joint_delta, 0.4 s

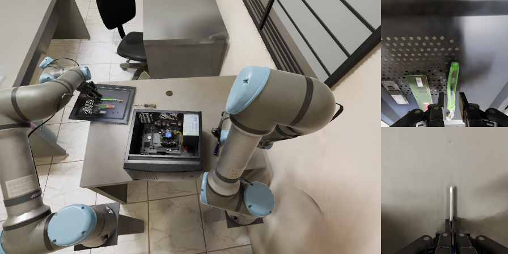R joints 69 -70 144 -163 -89 7, 377 -309 20, 0 0 -100, -47 -88 0, 5. L joints 99 -28 59 -106 -124 -66, 745 416 30, -10 -57 -82, 99 -17 0, 24. Camera -59 -14 980, 48 -12 -87, -13 -99 6

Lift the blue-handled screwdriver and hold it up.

R500451496552500501495 L500483499518500500514
